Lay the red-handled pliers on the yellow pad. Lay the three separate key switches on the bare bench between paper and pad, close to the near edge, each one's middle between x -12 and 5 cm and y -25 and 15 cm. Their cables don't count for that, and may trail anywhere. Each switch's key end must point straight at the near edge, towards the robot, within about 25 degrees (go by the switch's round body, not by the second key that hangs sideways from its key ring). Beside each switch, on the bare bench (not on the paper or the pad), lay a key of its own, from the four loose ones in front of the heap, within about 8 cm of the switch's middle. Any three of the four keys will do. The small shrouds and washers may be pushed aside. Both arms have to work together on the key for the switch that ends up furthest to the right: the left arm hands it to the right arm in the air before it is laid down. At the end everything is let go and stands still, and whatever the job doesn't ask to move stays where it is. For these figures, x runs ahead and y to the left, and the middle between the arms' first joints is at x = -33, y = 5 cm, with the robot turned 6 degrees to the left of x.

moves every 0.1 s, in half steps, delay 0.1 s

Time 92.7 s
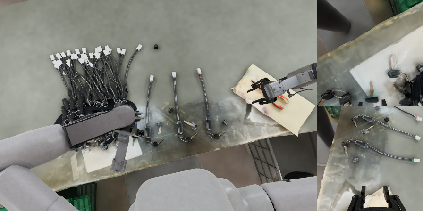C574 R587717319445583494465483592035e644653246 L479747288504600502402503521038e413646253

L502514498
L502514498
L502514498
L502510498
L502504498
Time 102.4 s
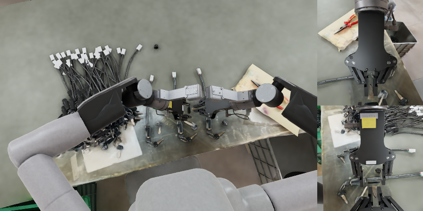C574 R535722308426567502504501600008e642658252 L531726308565576501501501400042e420664261

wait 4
R527512500501508504493 L480480500
R553526500502518509493 L460460497
R568538497501520504493 L452452502
R567538492499518506493 L449460499501500504500
R567536494498518508493 L442468493501500506500
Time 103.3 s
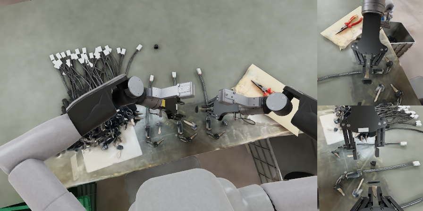C574 R545726309422561513515498599008e643650246 L523719307565576500500500400042e415660256

R568538497499520506493 L443472491503500507500
R568538499498518508493 L439478489502498509500
R566538498498516508493 L438482486500500508500e469494462
R562538499499514506493 L443486487500500508500e475498466
R538526496497510503493 L467490493
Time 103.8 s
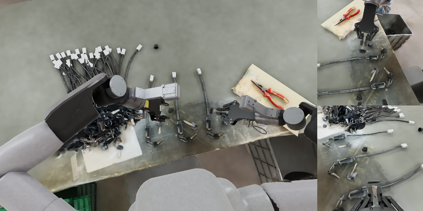C574 R561734309420554525529499596008e643645242 L508714303559581501500501400042e409655249

R521530497498506502493 L471494493499500504500
R513532499 L469494493499500504500
R511534496 L471496493501498504500
R509526498500502502493 L475496492
R507522497 L479498493499500504500
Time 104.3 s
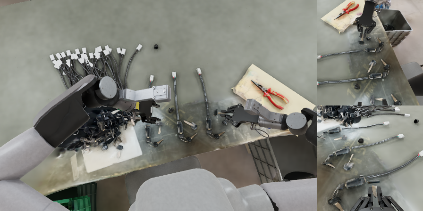C574 R564741310420553527532499595008e643647243 L501712301557582501500501400042e405654244

R505520497 L482498498
R505516497 L486498497
R505514497 L486498497502500502500
R505516497498502502493 L486498497
R504516499 L486498497499500504500
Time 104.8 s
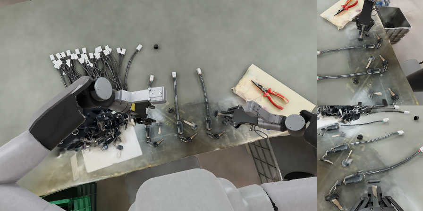C574 R565744309420553528533500595008e643649245 L498712300555583501500501400042e404653242

R504510499 L490498498
R502504498
hold
hold
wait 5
R500500500500500500518
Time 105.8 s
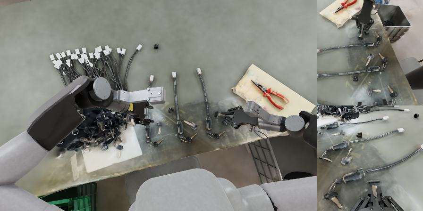C574 R566746309420553528533501594008e643649246 L497712300554584500500500400042e404653241

R500500500500500500518
R500500500500500500514
hold
hold
hold
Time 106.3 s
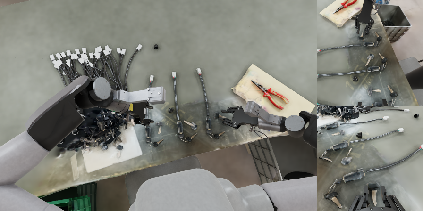C574 R566746309420553528533501594025e643648244 L497712300554584500500500400042e404653241

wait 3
R529472488
R560444479
R564424481
R548412486
R534400493
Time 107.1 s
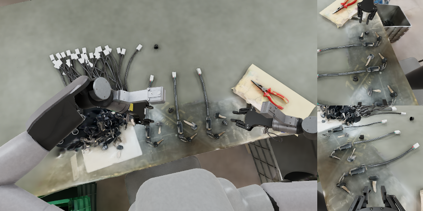C574 R575734305420553527533502594025e642639238 L497712300554584500500500400042e404653241

R528400494
R515440499
R506480501
hold
hold
